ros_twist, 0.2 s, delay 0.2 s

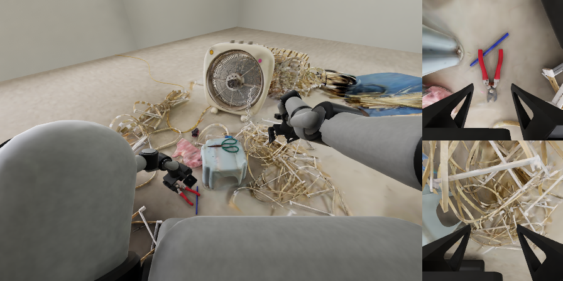R 592 -285 187, 8 0 -100, 3 -100 0, 89. L 402 197 87, -13 -18 -98, -80 60 0, 74. Base. Camera 65 60 733, 70 0 -72, 0 -100 0

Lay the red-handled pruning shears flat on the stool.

right_twist: {linear: {x: 0.000, y: 0.000, z: 0.000}, angular: {x: 0.00, y: 0.00, z: 0.00}}
right_gripper: {position: 0.089}
left_twist: {linear: {x: 0.015, y: -0.002, z: -0.119}, angular: {x: 0.00, y: -0.05, z: 0.12}}
left_gripper: {position: 0.075}
cmd_vel: {linear: {x: 0.000, y: 0.000}, angular: {z: 0.00}}
